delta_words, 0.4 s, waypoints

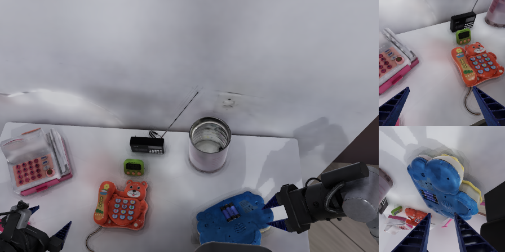R 226 928 230, -52 85 6, 29 24 -93, 39. L -366 902 222, 33 58 75, 92 0 -40, 103. Camera 1053, 1 87 49, 100 -1 0

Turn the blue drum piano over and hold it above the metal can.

R left 65 down 12 near 54 tipnear 24 cw 22 tipright 10 close 16
